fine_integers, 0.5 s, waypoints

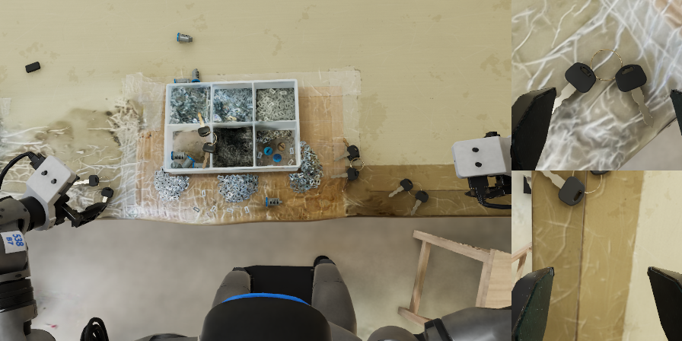R 261 -305 67, -4 29 -96, 100 7 -2, 55. L 243 329 32, 41 -37 -83, -63 -77 2, 70. Camera 138 -1 690, 21 5 -98, 0 -100 -5
26129,-30455,6678,-19822,-21184,-2672,5473,24332,32853,3188,26565,-9411,7861,6968

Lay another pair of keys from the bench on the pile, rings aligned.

26172,-30413,6747,-19706,-21304,-2757,5472,24727,32708,3783,26347,-9589,8344,6925
